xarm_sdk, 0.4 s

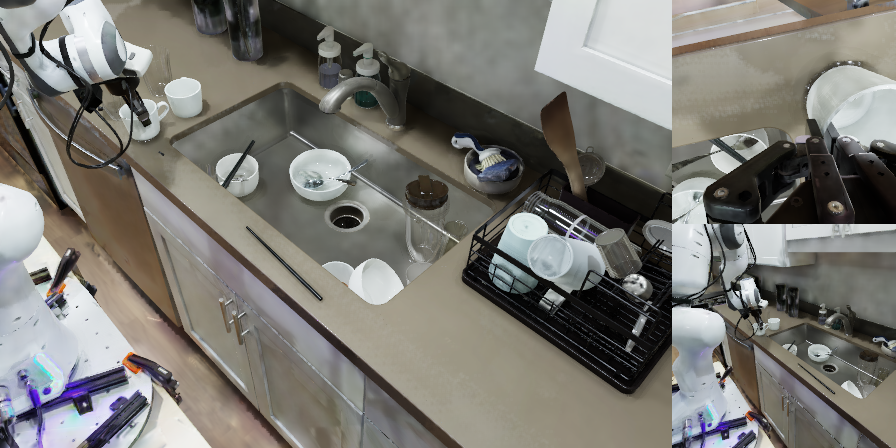R 459 425 63, 22 7 -97, 16 98 11, 7. Camera 17 -743 887, 47 52 -72, 73 -68 -1
arm.set_servo_cartesian([458.9, 425.3, 63.2, 173.6, 11.8, 169.6])
arm.set_gripper_position(70)

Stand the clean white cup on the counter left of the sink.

arm.set_servo_cartesian([458.2, 424.5, 61.4, 173.6, 11.8, 169.6])
arm.set_gripper_position(306)
